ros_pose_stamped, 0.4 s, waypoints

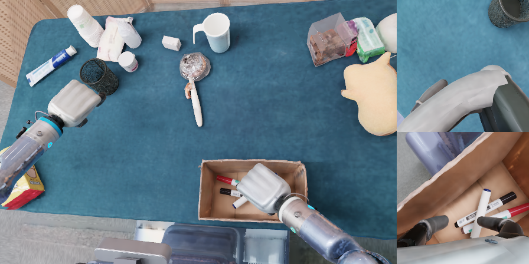R 211 -189 88, -34 10 -94, 56 82 -12, 42, tips -14 94 120, -31 130 144, -34 76 91, -46 75 79, -60 76 58. L 395 260 166, 5 15 -99, 86 -50 -3, 39, tips 3 93 118, 20 133 140, 25 79 87, 42 76 78, 55 79 64. Camera 161 -191 859, 27 21 -94, 11 -98 -18
right_pose: {position: {x: 0.2112, y: -0.1893, z: 0.0875}, orientation: {x: -0.302, y: -0.936, z: 0.006, w: 0.180}}
right_gripper: {position: 0.0417}
right_thumb: {thumb_x: -0.0138, thumb_y: 0.0945, thumb_z: 0.1201}
right_index: {index_x: -0.0314, index_y: 0.1302, index_z: 0.1437}
right_middle: {middle_x: -0.0337, middle_y: 0.0760, middle_z: 0.0907}
right_ring: {ring_x: -0.0456, ring_y: 0.0746, ring_z: 0.0794}
right_little: {little_x: -0.0603, little_y: 0.0761, little_z: 0.0582}
left_pose: {position: {x: 0.3955, y: 0.2604, z: 0.1657}, orientation: {x: -0.865, y: -0.496, z: -0.060, w: 0.052}}
left_gripper: {position: 0.0394}
left_thumb: {thumb_x: 0.0027, thumb_y: 0.0928, thumb_z: 0.1185}
left_index: {index_x: 0.0200, index_y: 0.1333, index_z: 0.1395}
left_middle: {middle_x: 0.0251, middle_y: 0.0794, middle_z: 0.0871}
left_ring: {ring_x: 0.0416, ring_y: 0.0762, ring_z: 0.0779}
left_little: {little_x: 0.0553, little_y: 0.0786, little_z: 0.0639}

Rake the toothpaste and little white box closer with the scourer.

right_pose: {position: {x: 0.2243, y: -0.2374, z: 0.1998}, orientation: {x: -0.314, y: -0.934, z: 0.010, w: 0.170}}
right_gripper: {position: 0.0481}
right_index: {index_x: -0.0314, index_y: 0.1301, index_z: 0.1437}
right_little: {little_x: -0.0604, little_y: 0.0761, little_z: 0.0583}
left_pose: {position: {x: 0.4206, y: 0.1349, z: 0.1073}, orientation: {x: -0.909, y: -0.391, z: -0.134, w: 0.055}}
left_gripper: {position: 0.0438}
left_thumb: {thumb_x: 0.0027, thumb_y: 0.0929, thumb_z: 0.1183}
left_index: {index_x: 0.0200, index_y: 0.1329, index_z: 0.1395}
